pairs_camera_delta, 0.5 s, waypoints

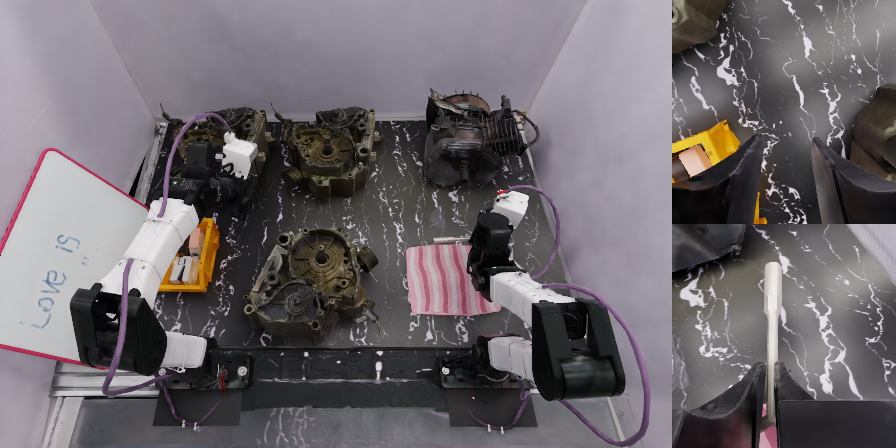R 375 6 1001, 41 -53 74, 90 36 -24, 8. L -214 -43 934, 23 -11 97, 93 32 -19, 35. Camera 949, 0 -51 -86

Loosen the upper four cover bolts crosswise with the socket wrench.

R: position x=-67 y=-34 z=-38 rotation rx=+7.1 ry=-0.8 rz=+4.3 grip=-8 | L: position x=-19 y=-74 z=+18 rotation rx=+2.2 ry=+7.2 rz=+10.3 grip=+1
